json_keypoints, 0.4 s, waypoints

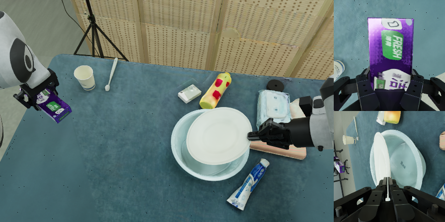R 452 -170 192, 15 74 -66, -11 -65 -75, 2. L 521 500 146, 0 0 -100, -86 50 0, 58. Camera 90 34 847, 53 7 -84, 13 -99 0
{"right": {"points": [434.2, -258.3, 270.6, 453.2, -162.4, 200.3, 450.6, -176.9, 183.3]}, "left": {"points": [521.0, 500.2, 265.8, 487.0, 519.5, 145.8, 554.5, 480.2, 145.8]}}

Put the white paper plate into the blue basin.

{"right": {"points": [432.0, -258.4, 215.6, 450.0, -162.2, 145.5, 447.8, -174.9, 130.3]}, "left": {"points": [521.2, 500.1, 265.9, 504.5, 509.3, 145.9, 537.4, 490.2, 145.9]}}
